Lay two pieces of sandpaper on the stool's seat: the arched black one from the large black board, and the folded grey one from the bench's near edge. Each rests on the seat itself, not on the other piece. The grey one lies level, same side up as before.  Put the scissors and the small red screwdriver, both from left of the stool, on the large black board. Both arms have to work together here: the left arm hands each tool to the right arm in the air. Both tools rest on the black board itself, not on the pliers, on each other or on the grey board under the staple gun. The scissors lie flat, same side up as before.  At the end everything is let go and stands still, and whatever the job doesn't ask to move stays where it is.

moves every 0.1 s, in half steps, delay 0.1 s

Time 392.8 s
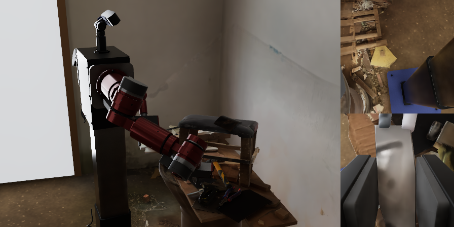C520 R544724637510579561598503480020e522632538 L471700689512574434403494476063e402676742

R737470391508568493490e493480472
R706456389512562491490e493482475
R657456402510548493490e494484481
R592472436506528495490e497490490
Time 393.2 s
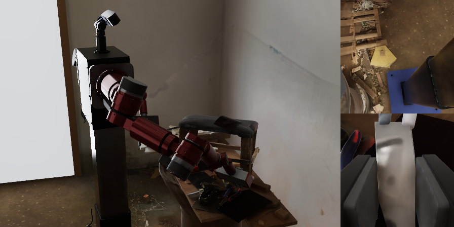C520 R588716614540573555579502439020e521629533 L471700689512574434403494476063e402676742

R534486478502510497490e498496496
R505498494
hold
hold
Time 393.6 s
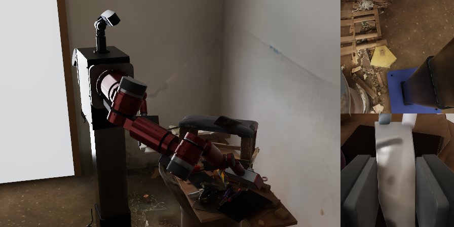C520 R593715611544572554576501436020e520628532 L471700689512574434403494476063e402676742

hold
L505504504502496501500e502500501
L516512512505488504500e502500504
L529524524507478508500e503502510
L542534538508466509500e502502514
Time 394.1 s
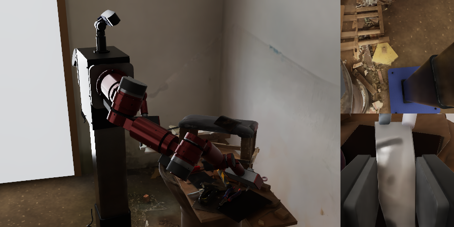C520 R593715611544572554577501436019e520628532 L475703691516577438406492466063e403676743

L552540551511458508500e501504518
L561546562511452508500e505502524
L567546574512448507500e507502525
L567544584511446506500e507502528
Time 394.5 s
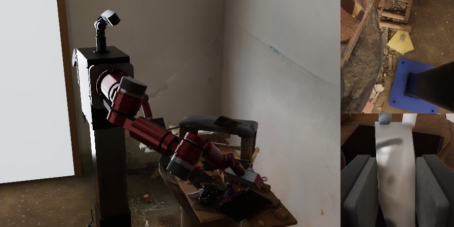C520 R593715611544572554577501436019e520628532 L488712705532583453426490433063e403677747

L570540591510444500500e506502529
L570536597510444497500e506502529
L566528596506448495500e507500528
L560518594507452490500e507500528
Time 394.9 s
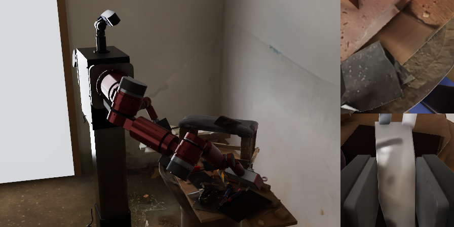C520 R593715611544572554577501436019e520628532 L504719725549584476462496408063e405677753

L552512588506456489500e505500526
L546508579504464488500e505500524
L540504567501470488500e505500521
L531500555500476490500e504498518
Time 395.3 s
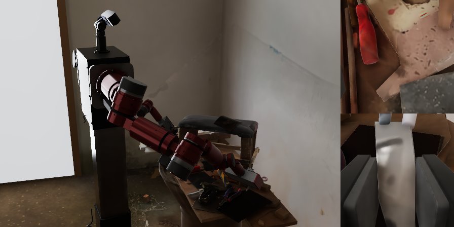C520 R593715611544572554577501436019e520628532 L515721742561579494491500400063e406677758

L522500541502484491500e502500514
L511500523501492496500e501500508
L502500507e500500503
hold
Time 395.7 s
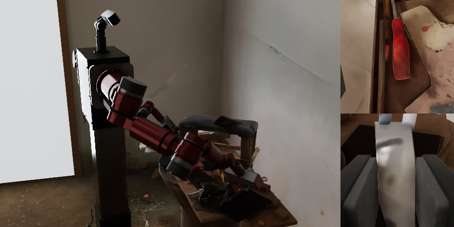C520 R593715611544572554577501436019e520628532 L518721748564576499498500400063e406677760

hold
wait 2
R500512500 L504510501500500500491
R500522500 L508520499500498500491
R499526502500498503490 L508522499500498500483
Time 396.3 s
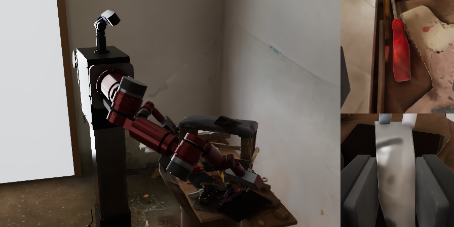C520 R593717611544572554576501436019e521629533 L519723748565576500499500400056e407677760

R499526502e511500516 L508520499500498500483
R503522500 L508520499502498501485
R499526502 L510522497500498500490
R499526502 L510522497
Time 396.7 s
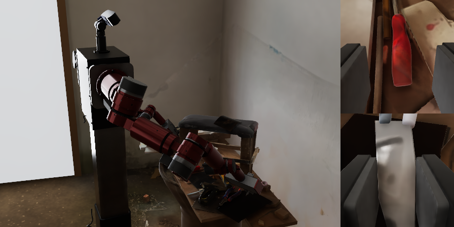C520 R593721611543572554577502436019e522630536 L521727747564576501500501400034e408676758

R499526502 L508522499500498500500
R497526500 L508522499502496501500
R497528500 L508522499
R499528502500498503490 L508520499
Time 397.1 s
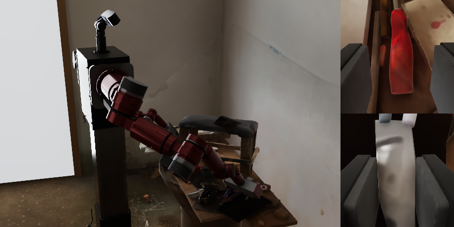C520 R593728611543572554577502436019e522632539 L523732747564577502502501400033e410676757

R499526502 L508520499500498500500
R503522500e494520511 L506520499
R499526502e488528509 L504518498
R497528498 L503516500
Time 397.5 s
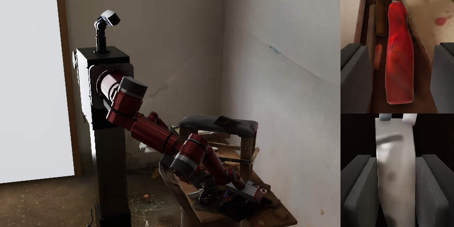C520 R593733611542572555577503437019e523635543 L524737746564577503503501400033e412675756

R497522500 L504516501
R499518502 L503516500
R499516502 L503514500
R499514502 L502514501
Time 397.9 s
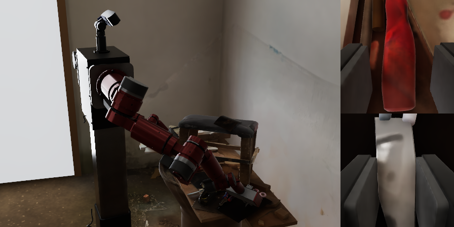C520 R593737611542573555577503437019e523637546 L525740746564577503503501400033e413675756

R497514500 L502516501
R498508499499500502514 L500510500500498500491
R500502500499500502509 L500502500500498500491
L498504499499500502483
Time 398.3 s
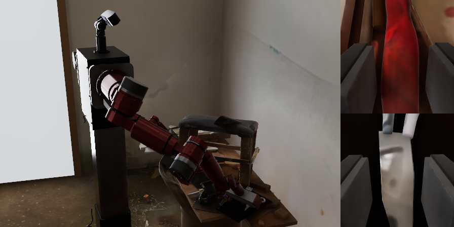C520 R593738611541573554577504437029e523638547 L525742746565576503504501400025e414674755

L497504500499500502484
L499500502500500500487
L500500500500500500491
L500500500500500500491
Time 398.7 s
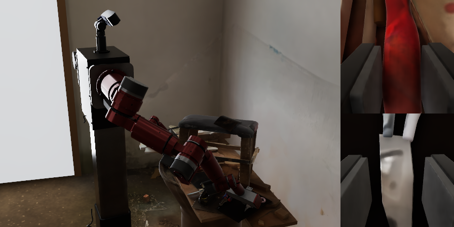C520 R593738611541573554577504437028e523638547 L525742746564577503504501400020e414674755

L500500500500500500491
hold
L497490500
L494478501
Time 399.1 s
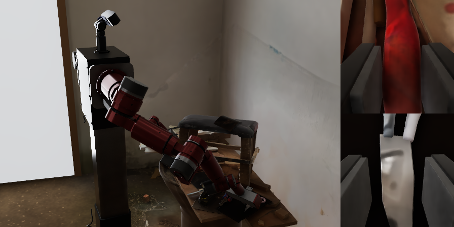C520 R593738611541573554577504437028e523638547 L525741747564577503504501400020e413675755

Re492508494 L493474500
Re492508494 L491474498
R498490499 L491476498
R500476500 L490478497
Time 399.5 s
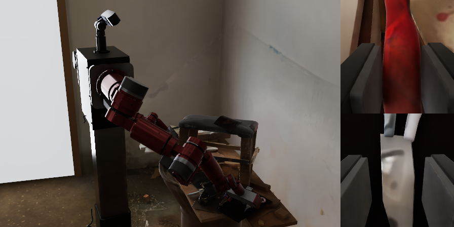C520 R592738611541573554578504437028e523638546 L523736746564577503504501400020e411676756

R504470498 L487478498
R504470498 L484480498
R504470498501500498504 L483482500
R504470498 L481482499
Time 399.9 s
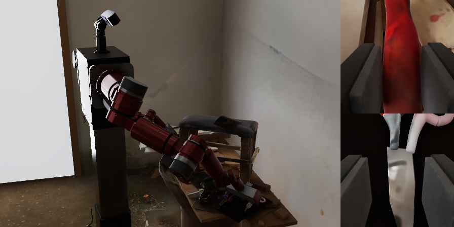C520 R592732611541573555578504437031e523634542 L520731746564577503504501400020e407677756

R504468498500502500506 L481482499
R506468499500502500505 L481482499
R506468499501500498506 L481482499
R506468499501500498505 L481482499
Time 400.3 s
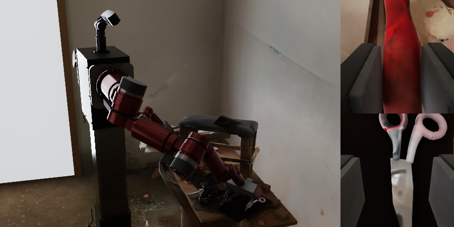C520 R592727611540573555578504437038e524630539 L516728746564577503504501400020e404677756

R507470498501502498505 L483482500
R506470499 L484484498
R506482499 L491492498
R508492499
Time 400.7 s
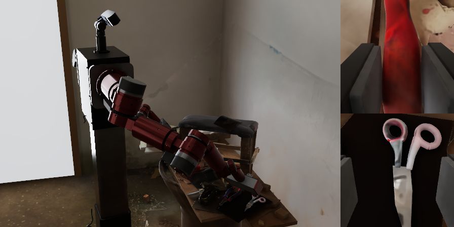C520 R592721611541573555578504437045e524627537 L512724746564577503504500400020e401678755

R506496499
R504496501
R504496501
R504496501
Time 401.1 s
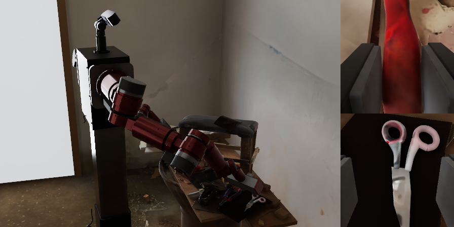C520 R592721611541573555578504437045e524627537 L512724746564577503504501400020e401678755

hold
hold
hold
L498500506e500500503
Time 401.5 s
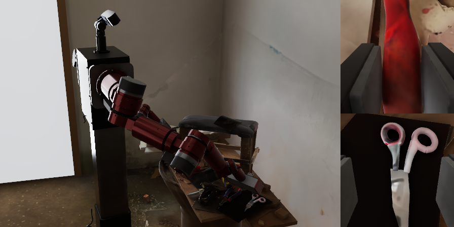C520 R593721611541573555577504437045e524627536 L512724746564577503504501400020e401678756

L489502522502504507490e501500513
L479504539502508514490e505500524
L473498550501512516490e505498534
L464492553501518518490e505498541
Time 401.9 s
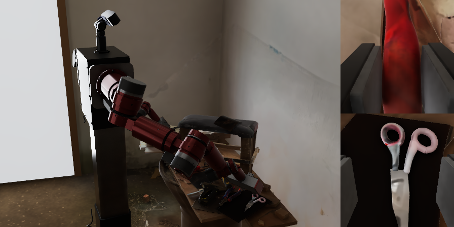C520 R593721611541573555577504437045e524627536 L508725753557582500497502400020e401678760

L459482549501526518490e507496548
L459470542498532516490e508494550
L459460532496536512490e508492550
L461452523498540506490e506490546
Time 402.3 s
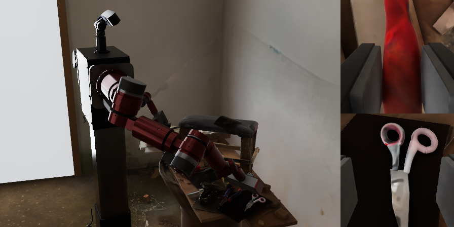C520 R593721611541573555577504437045e524627536 L497719761543589486472498404020e402677770

L463450517498540503490e505490544
L467454511497536500490e506490536
L477462508500530497490e504492528
L486476505501518498490e503494517
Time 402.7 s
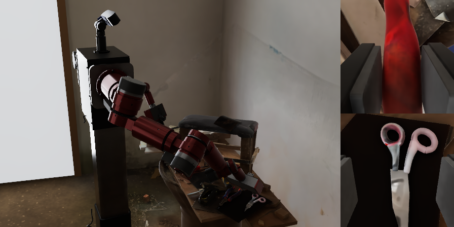C520 R593721611541573555577504437045e524627536 L490710763536589473446497416020e403675777

L496490505e502498507
hold
hold
hold
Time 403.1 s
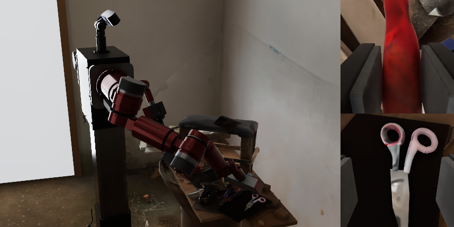C520 R593721611541573555577504437045e524627536 L489709763536589472444497417020e403675776

hold
L493512465496508502490e497506483
L474540377492528504490e493516442
L450552277485550504490e486522398
L431532216478564499490e482516370
L427496211477562491490e479504363
